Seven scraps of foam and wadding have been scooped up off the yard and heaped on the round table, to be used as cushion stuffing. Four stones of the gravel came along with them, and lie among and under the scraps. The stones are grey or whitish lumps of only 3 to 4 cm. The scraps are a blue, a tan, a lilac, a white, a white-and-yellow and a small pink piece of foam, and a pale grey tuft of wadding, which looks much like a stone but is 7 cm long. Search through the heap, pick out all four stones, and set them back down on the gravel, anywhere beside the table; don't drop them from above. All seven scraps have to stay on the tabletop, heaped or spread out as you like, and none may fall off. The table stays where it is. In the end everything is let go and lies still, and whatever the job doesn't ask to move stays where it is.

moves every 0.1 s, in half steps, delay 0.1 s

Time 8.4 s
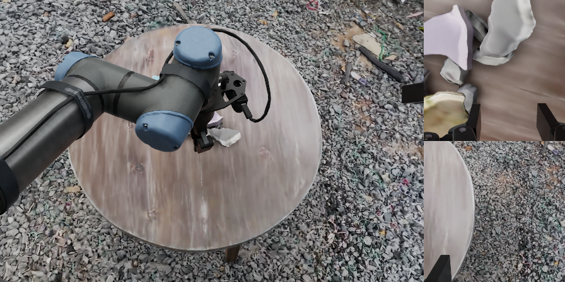C563 R597642344499588547600500501088 L501707356500600500535500406045

L499524498500514500500
L499524498500506500500
L500522500
L500522500
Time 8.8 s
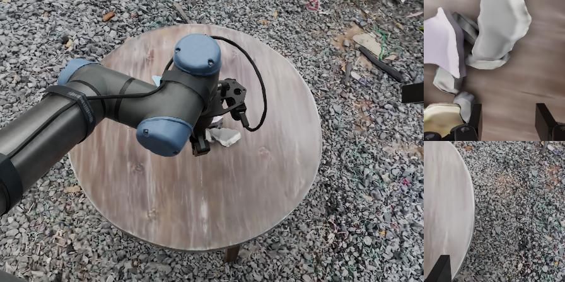C563 R597642344499588547600500501088 L501711355500600500528500404044

L496514508
L490508517
L487502526
L487502526
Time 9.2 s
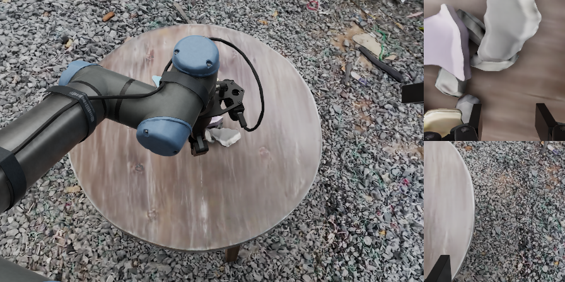C563 R597642344499588547600500501088 L500713357500600500528500404044

L493500517
L493500515
L493500515
L491500519
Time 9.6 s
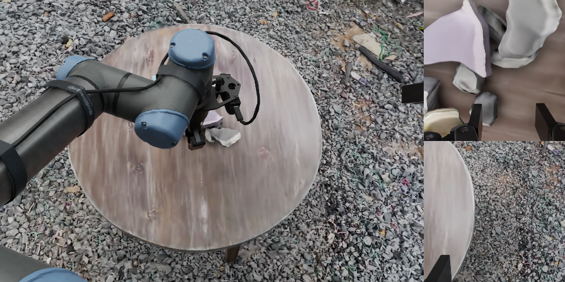C563 R597642344499588547600500501088 L498713361500600500528500404044

L491500516
L493500515
L493500515
L495500513
